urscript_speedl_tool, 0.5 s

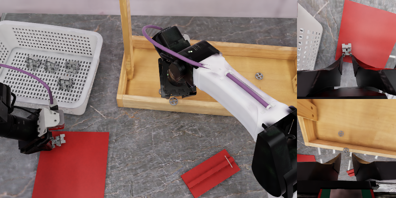R 71 742 417, -3 91 41, 100 -1 9, 38. L -280 813 302, 59 80 13, 24 -3 -97, 31. Camera 841, 0 88 47, 100 0 0

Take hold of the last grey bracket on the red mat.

speedl(in_tool([-0.101, 0.064, -0.004, 0.05, -0.23, -0.23]), a=5) # right
rq_move(165) # right
speedl(in_tool([-0.007, 0.003, 0.007, 0.05, 0.00, -0.06]), a=5) # left
rq_move(255) # left
